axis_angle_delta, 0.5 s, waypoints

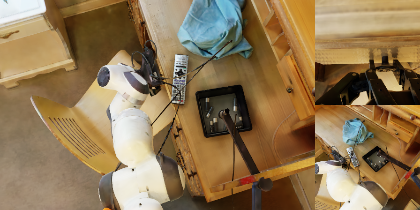R 735 -196 -103, 8 -60 -80, -100 -4 -7, 33. Camera 290 -54 1265, 24 -7 -97, -28 -96 0

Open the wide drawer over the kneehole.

position: 0.0 0.2 0.8; rotation: 0.12 -0.65 -0.75 1.4; gripper: 0.0
